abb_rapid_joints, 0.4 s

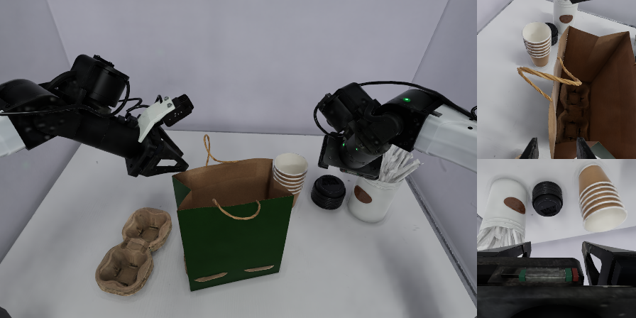R joints 40 92 89 -61 27 50, 338 -215 247, 59 -10 -80, 25 97 6, 66. L joints -35 80 82 -46 25 19, 267 120 306, 28 -72 -64, -92 -39 4, 32. Camera -149 14 676, 75 -1 -66, 2 -100 3
T_ROB_R: MoveAbsJ [39.7,91.9,89.5,-61.4,27.2,49.9], vmax, fine, tool0;
T_ROB_R: g_MoveTo 65.8;
T_ROB_L: MoveAbsJ [-35.3,79.6,81.6,-46.0,25.2,19.1], vmax, fine, tool0;
T_ROB_L: g_MoveTo 32.1;

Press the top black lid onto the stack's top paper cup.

T_ROB_R: MoveAbsJ [34.1,107.0,103.6,-69.4,28.0,59.7], vmax, fine, tool0;
T_ROB_R: g_MoveTo 81.0;
T_ROB_L: g_MoveTo 31.6;
